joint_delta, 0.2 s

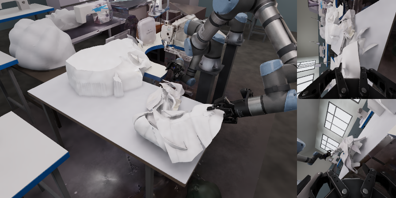R joints -18 -182 -69 73 131 60, 191 423 21, -39 92 3, 47 23 -85, 88. L joints 49 -129 -82 -105 53 235, -205 866 204, 83 9 -55, -54 -13 -83, 53. Camera -351 1600 810, 44 -66 -61, -83 -56 1

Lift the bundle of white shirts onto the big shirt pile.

R500511486498499496500 L500500500500500500468
